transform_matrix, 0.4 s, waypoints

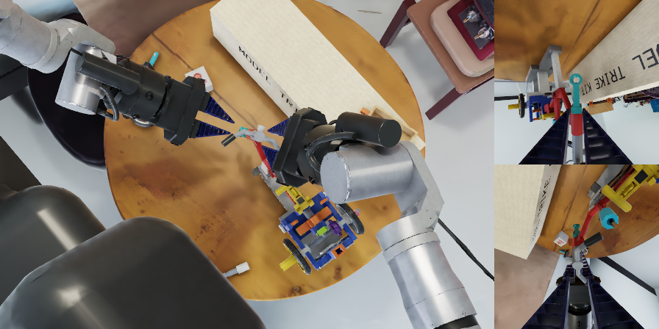R 335 95 274, -7 48 -87, -87 -45 -18, 27. L 312 182 165, 45 -64 -63, 88 45 17, 19. Camera 166 -33 1312, 11 12 -99, 74 -67 0
right matrix: 0.481 -0.874 -0.070 0.335 -0.752 -0.453 0.479 0.095 -0.451 -0.177 -0.875 0.274; gripper: 0.027
left matrix: -0.175 0.876 0.449 0.312 0.627 0.451 -0.635 0.182 -0.759 0.171 -0.628 0.165; gripper: 0.019

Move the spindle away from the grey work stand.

right matrix: 0.480 -0.875 -0.070 0.332 -0.752 -0.451 0.480 0.024 -0.451 -0.177 -0.875 0.275
left matrix: 0.010 0.918 0.395 0.284 0.709 0.272 -0.650 0.163 -0.705 0.287 -0.649 0.156
